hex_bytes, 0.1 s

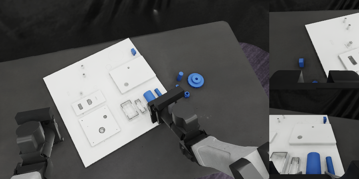R 76 754 291, -48 38 79, 86 0 52, 48. L -276 763 207, -15 58 80, 98 -1 18, 10. Camera 780, 1 91 42, 100 -1 0

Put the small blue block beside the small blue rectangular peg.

8058037FB8008008005B88008008008057F8803FFF
